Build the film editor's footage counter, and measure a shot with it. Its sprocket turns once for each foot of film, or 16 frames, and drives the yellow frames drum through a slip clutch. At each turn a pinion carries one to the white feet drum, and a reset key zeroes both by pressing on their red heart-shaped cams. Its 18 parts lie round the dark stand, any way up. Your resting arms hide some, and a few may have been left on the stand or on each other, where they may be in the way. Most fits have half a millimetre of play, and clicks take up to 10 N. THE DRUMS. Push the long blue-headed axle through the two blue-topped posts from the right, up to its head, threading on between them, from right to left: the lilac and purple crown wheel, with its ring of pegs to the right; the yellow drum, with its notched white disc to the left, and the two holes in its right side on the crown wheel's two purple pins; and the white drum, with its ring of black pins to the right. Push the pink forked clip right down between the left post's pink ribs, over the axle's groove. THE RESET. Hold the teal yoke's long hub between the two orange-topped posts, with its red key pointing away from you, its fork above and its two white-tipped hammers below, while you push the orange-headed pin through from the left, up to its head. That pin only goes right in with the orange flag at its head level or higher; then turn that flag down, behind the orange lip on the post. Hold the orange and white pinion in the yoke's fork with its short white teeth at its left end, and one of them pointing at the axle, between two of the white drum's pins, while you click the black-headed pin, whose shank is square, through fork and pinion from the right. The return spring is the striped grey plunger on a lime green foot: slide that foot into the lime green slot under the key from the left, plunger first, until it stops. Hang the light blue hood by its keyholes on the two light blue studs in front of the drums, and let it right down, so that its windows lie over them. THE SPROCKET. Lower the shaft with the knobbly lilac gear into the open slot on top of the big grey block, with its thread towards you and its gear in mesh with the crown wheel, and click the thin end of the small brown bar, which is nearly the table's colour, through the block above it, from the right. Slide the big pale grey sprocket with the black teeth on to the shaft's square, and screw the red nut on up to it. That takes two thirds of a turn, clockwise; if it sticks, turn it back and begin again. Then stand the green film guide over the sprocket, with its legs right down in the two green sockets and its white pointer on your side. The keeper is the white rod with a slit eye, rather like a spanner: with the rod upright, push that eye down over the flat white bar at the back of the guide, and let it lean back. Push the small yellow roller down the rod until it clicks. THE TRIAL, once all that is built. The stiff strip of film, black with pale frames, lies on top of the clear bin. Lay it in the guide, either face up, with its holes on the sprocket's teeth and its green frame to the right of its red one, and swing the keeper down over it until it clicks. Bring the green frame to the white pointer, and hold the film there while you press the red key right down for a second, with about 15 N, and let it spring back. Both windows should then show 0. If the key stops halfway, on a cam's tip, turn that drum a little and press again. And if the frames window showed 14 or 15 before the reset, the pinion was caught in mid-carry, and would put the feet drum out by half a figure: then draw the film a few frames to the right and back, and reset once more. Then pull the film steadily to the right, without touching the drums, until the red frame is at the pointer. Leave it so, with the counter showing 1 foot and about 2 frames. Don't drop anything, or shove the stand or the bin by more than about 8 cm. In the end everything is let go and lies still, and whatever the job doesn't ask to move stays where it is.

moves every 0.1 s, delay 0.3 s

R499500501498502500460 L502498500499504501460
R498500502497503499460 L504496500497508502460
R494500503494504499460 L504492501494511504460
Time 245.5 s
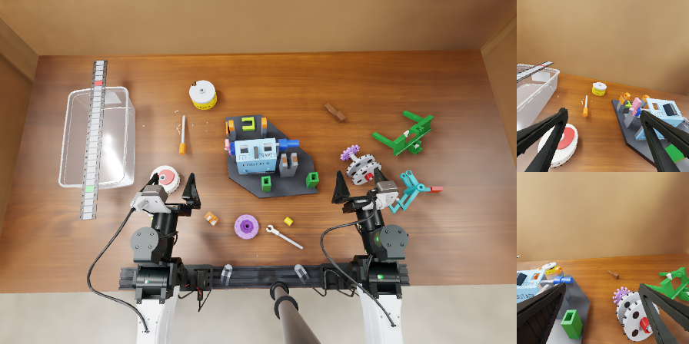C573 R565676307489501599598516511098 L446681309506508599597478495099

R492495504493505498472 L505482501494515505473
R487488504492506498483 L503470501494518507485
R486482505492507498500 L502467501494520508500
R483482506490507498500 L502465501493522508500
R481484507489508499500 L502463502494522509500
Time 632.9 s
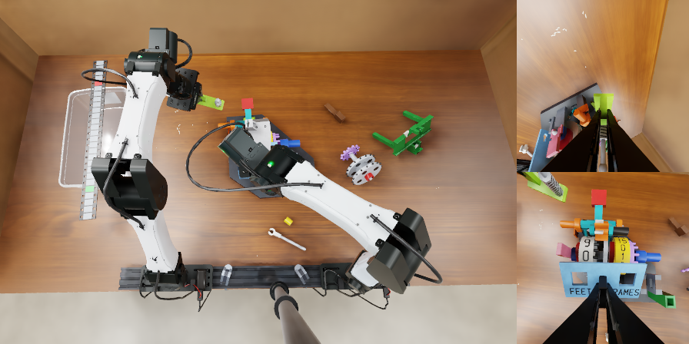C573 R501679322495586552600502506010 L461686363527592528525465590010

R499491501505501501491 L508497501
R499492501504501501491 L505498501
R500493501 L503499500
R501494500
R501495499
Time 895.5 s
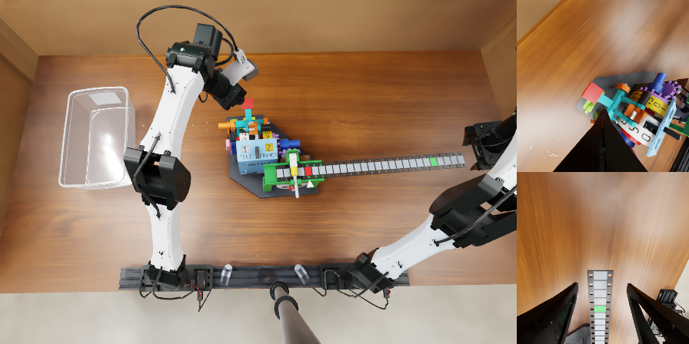C573 R641679320510600498505498400066 L488685363544589514560483422000

R498488503501500497500
R499489503502500497500
R500492502
R500495500
R499496499
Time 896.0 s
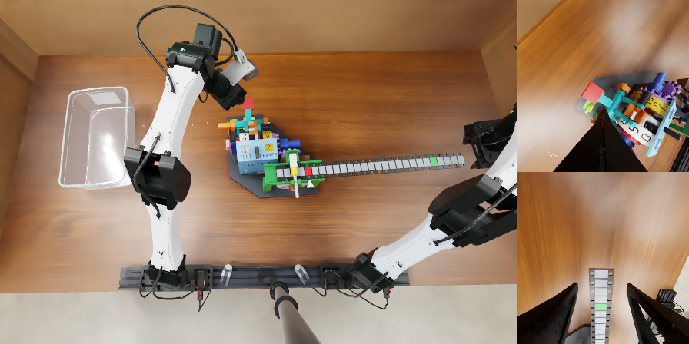C573 R640678320511599498505497400066 L488685363544589514560483422000

R499497500
hold
hold
hold
hold
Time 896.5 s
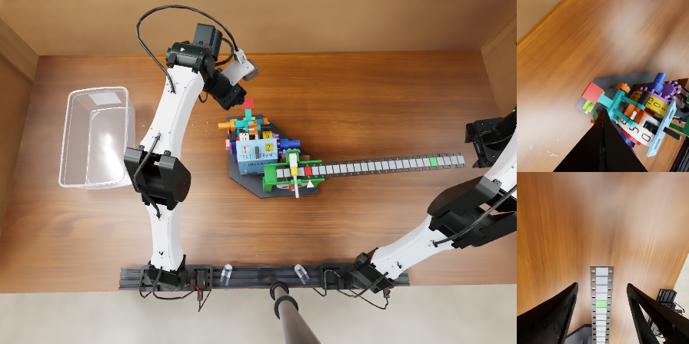C573 R640676320513599499505498400066 L488685363544589514560483422000

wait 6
L493494492501501500540
L486490484501501500540
L487485485502501499537
L485470487506501498516
L486466487507502498507
L488469485506502498500
L490474486505502498500
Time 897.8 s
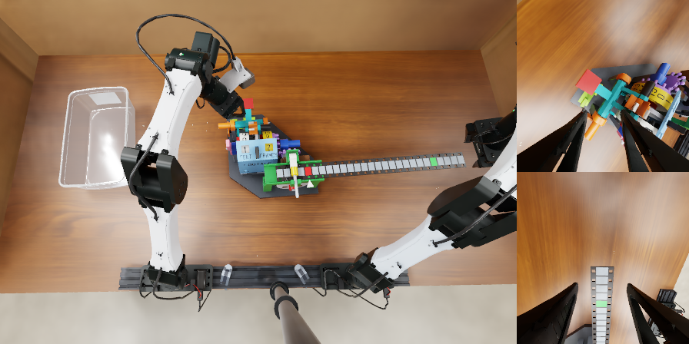C573 R640676320513599499505498400066 L485689358543590510561479423051

L493478488504502498500
L494479489503502498500
L495480489503501498500
L494479490504501498500
L494478490504501497500
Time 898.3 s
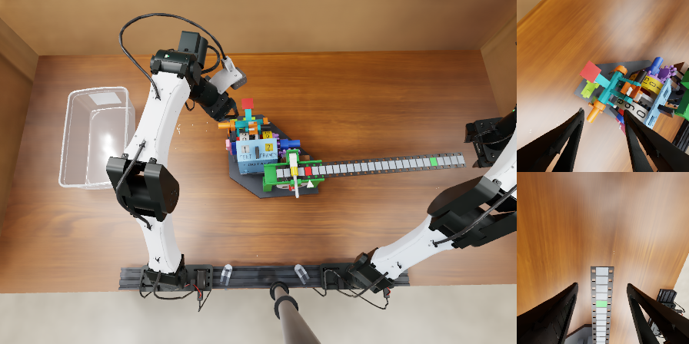C573 R640676320513599499505498400066 L480684355543590512560482422054

L494477491504501497500
L495479491504501498500
L498481492504501498500
L500482493504501498500
L500483495504501498500
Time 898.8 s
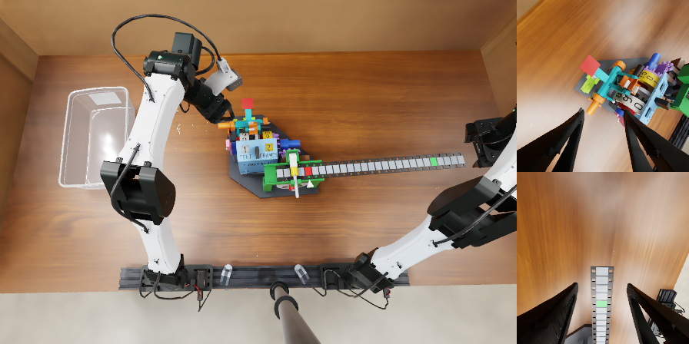C573 R640676320513599499505498400066 L477682353543590512561482423054

L500483496504501498500
L500483496504501498500
L500483496504501498500
L500485497503501498500
L500491498
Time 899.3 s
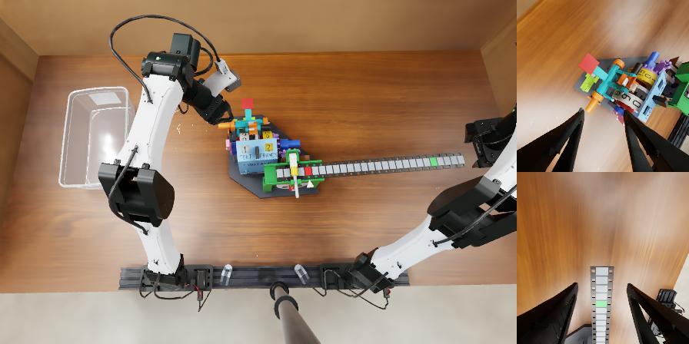C573 R640676320513599499505498400066 L477681352543590512561482423054

L500497499
hold
hold
hold
hold
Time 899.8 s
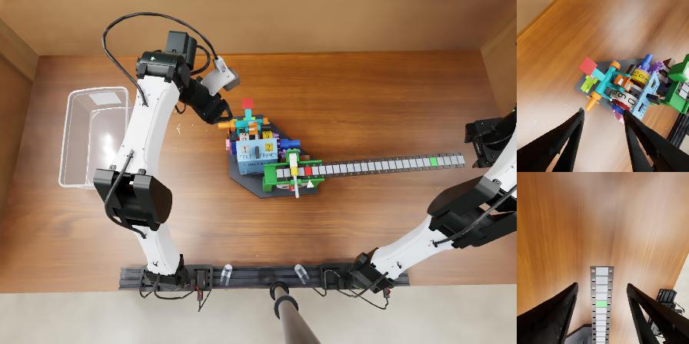C573 R640676320513599499505498400066 L477677351544588514560483422054

hold
hold
hold
hold
hold
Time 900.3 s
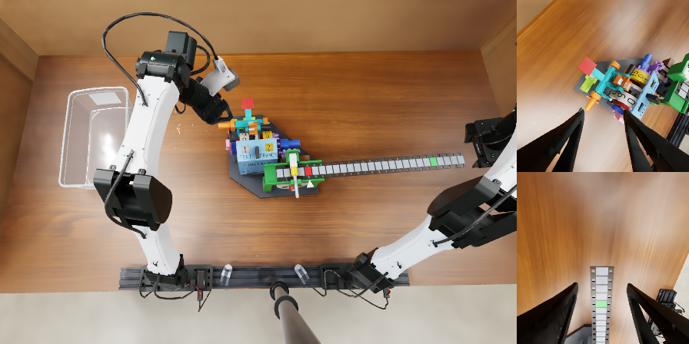C573 R640676320513599499505498400066 L477677351544588514560482422054

hold
hold
hold
hold
hold
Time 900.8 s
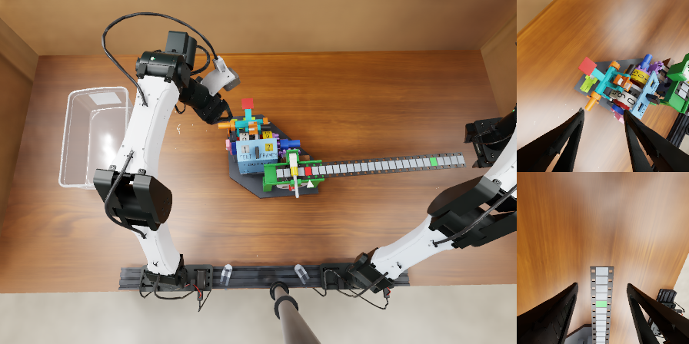C573 R640676320513599499505498400066 L477677351544588514560483422054

done
